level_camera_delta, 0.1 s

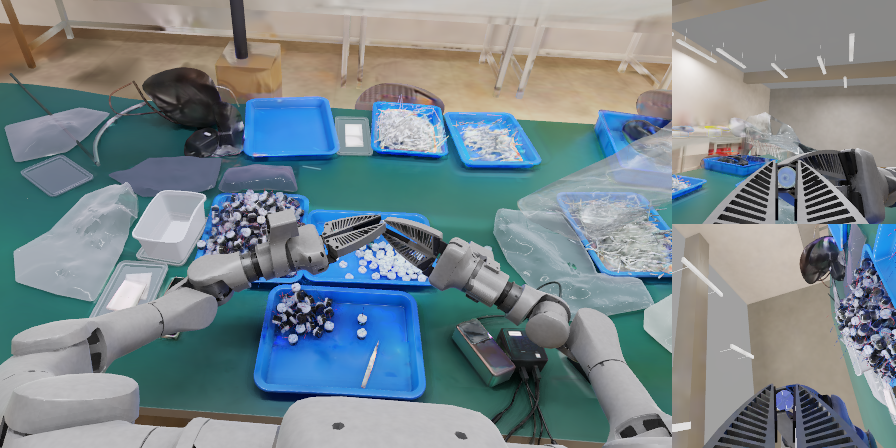R 130 619 693, -84 -18 51, -28 95 -13, 17. L 103 611 690, 94 -21 28, 27 -5 -96, 17. Camera 852, 3 66 75, 100 -4 0

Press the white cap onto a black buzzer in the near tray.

R499500500500500500492 L500500500500500500512
